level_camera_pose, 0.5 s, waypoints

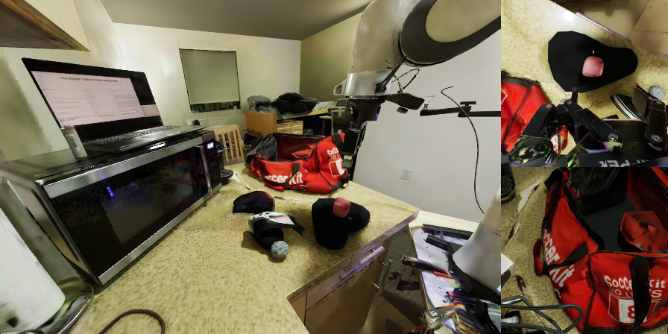R 266 179 437, -4 100 3, -63 0 -78, 75. Camera 408, -2 37 93, 100 7 0
R566545359496600503437500422075

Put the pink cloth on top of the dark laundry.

done
